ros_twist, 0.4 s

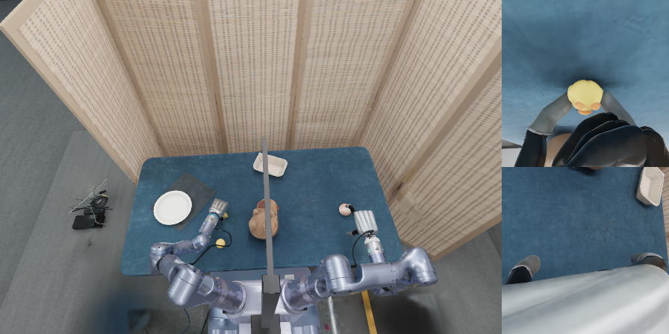R 305 -394 237, 42 49 -77, 89 -5 46, 102, tips -9 66 143, -14 158 146, -23 84 86, -35 87 69, -52 89 61. L 446 180 19, -10 -49 -87, 98 -20 0, 26, tips 26 100 112, 50 123 135, 41 86 80, 48 89 59, 62 90 47. Camera -195 16 1427, 56 1 -83, -2 -100 -3

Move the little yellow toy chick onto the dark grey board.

right_twist: {linear: {x: 0.000, y: 0.000, z: 0.000}, angular: {x: 0.00, y: 0.00, z: 0.00}}
right_gripper: {position: 0.102}
right_thumb: {thumb_x: 0.000, thumb_y: 0.000, thumb_z: 0.000}
right_index: {index_x: 0.000, index_y: 0.000, index_z: 0.000}
right_middle: {middle_x: 0.000, middle_y: 0.000, middle_z: 0.000}
right_ring: {ring_x: 0.000, ring_y: 0.000, ring_z: 0.000}
right_little: {little_x: 0.000, little_y: 0.000, little_z: 0.000}
left_twist: {linear: {x: 0.000, y: 0.000, z: 0.000}, angular: {x: 0.00, y: 0.00, z: 0.00}}
left_gripper: {position: 0.054}
left_thumb: {thumb_x: 0.009, thumb_y: -0.013, thumb_z: 0.021}
left_index: {index_x: -0.002, index_y: 0.024, index_z: 0.007}
left_middle: {middle_x: 0.000, middle_y: 0.000, middle_z: 0.000}
left_ring: {ring_x: 0.000, ring_y: 0.000, ring_z: 0.000}
left_little: {little_x: 0.000, little_y: 0.000, little_z: 0.000}
